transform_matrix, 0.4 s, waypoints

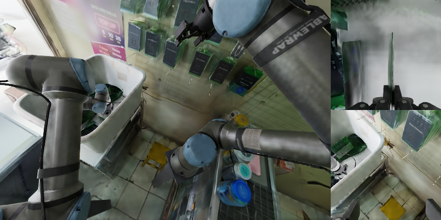R 370 -353 435, 48 3 -88, 2 -100 -2, 88. L 601 29 -281, 1 -1 -100, 69 -73 1, 9. Camera -59 -40 663, 49 -36 -80, -37 -91 19
right matrix: 0.878 0.025 0.478 0.370 0.014 -1.000 0.026 -0.353 0.479 -0.016 -0.878 0.435; gripper: 0.088
left matrix: 0.728 0.685 0.005 0.601 0.685 -0.728 -0.005 0.029 0.000 0.007 -1.000 -0.281; gripper: 0.009

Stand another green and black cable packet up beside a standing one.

left matrix: 0.728 0.685 0.001 0.598 0.685 -0.728 -0.003 0.029 -0.001 0.003 -1.000 -0.288; gripper: 0.000
